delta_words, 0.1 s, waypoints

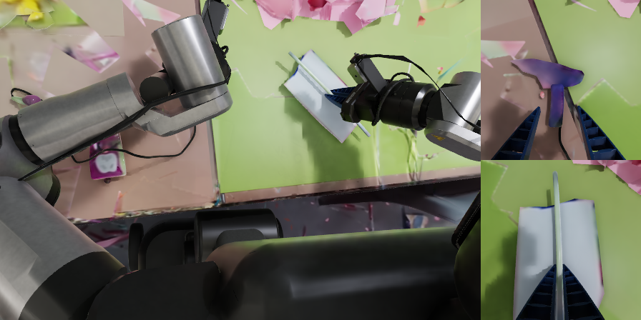R 387 687 229, -39 85 34, 65 -1 76, 7. L 67 659 259, 10 90 42, 97 0 -24, 52. Camera 721, 23 97 10, 97 -23 0

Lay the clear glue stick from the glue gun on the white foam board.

R down 4 near 1 cw 1 open 39 L right 0 tipaway 1 open 1
